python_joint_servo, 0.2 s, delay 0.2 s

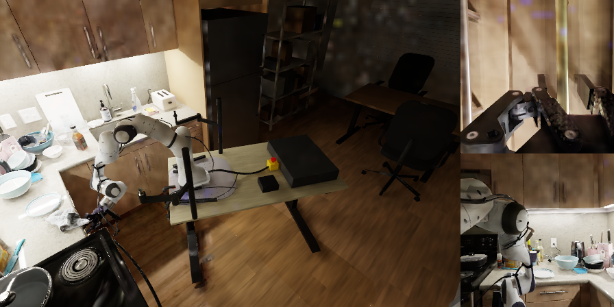R joints -8 55 15 -110 131 128 -78, 645 216 -88, 65 69 -32, 31 14 94, 39. Camera 6 1241 1117, -20 -78 -60, -97 25 0
arm.servo_j([-0.138, 0.964, 0.267, -1.919, 2.292, 2.228, -1.366])
arm.gripper.move(0.039)

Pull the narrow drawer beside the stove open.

arm.servo_j([-0.136, 0.955, 0.270, -1.927, 2.291, 2.234, -1.375])
arm.gripper.move(0.000)
